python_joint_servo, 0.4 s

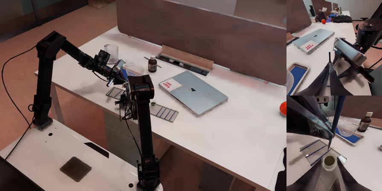R joints 42 128 56 57 -7 -2, 385 74 29, 63 73 -28, 76 -65 0, 35. L joints -9 108 58 11 58 41, 389 79 105, 23 -91 -34, -97 -21 -8, 3. Camera -508 -617 940, 65 43 -63, 56 -83 0
right.servo_j([0.729, 2.237, 0.971, 0.996, -0.114, -0.038])
right.gripper.move(0.035)
left.servo_j([-0.162, 1.879, 1.006, 0.199, 1.020, 0.722])
left.gripper.move(0.003)

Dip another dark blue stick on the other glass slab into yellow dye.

right.gripper.move(0.027)
left.servo_j([-0.140, 1.954, 1.319, -0.539, 0.987, 1.420])
left.gripper.move(0.000)
